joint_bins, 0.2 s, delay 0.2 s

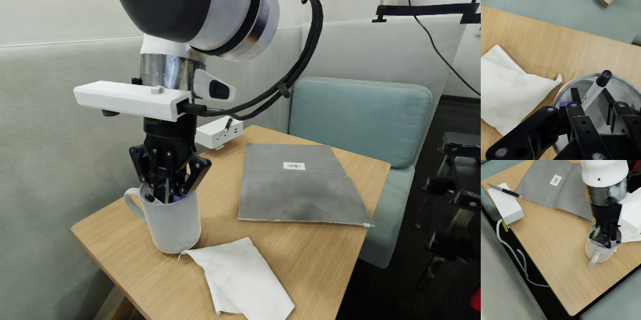R joints 23 44 1 -100 31 147 78, 595 313 98, -6 34 -94, 99 15 -1, 25. Camera 350 491 353, 44 -73 -52, -86 -51 0

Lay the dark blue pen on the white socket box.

128 128 128 128 128 128 128 72
